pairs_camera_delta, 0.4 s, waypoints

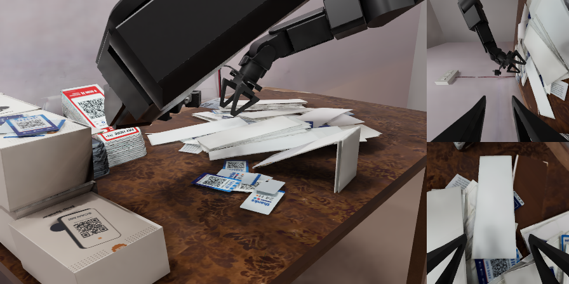R 42 -93 1143, -52 84 13, -26 -30 92, 99. L -63 -117 863, 54 -28 79, 0 94 34, 39. Camera 358, -1 -94 -33

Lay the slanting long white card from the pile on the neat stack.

R: position x=+4 y=+24 z=+4 rotation rx=-0.7 ry=+0.6 rz=-0.6 grip=+1 | L: grip=+1
